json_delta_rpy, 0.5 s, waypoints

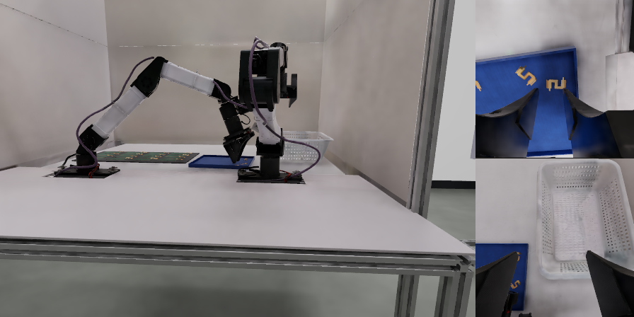R 233 -332 236, 90 -7 -43, -7 -100 0, 94. L 144 -188 34, -7 -38 -92, -97 22 -1, 36. Camera -890 -273 226, 98 8 -18, 8 -100 0

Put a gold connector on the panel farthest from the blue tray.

{"right": {"position": {"x": -0.1, "y": -0.2, "z": 0.1}, "rotation": {"roll": 0.0, "pitch": -0.1, "yaw": -0.1}, "grip": 0.99}, "left": {"position": {"x": -6.9, "y": -3.1, "z": 5.8}, "rotation": {"roll": -0.6, "pitch": 1.5, "yaw": -1.2}, "grip": 0.37}}
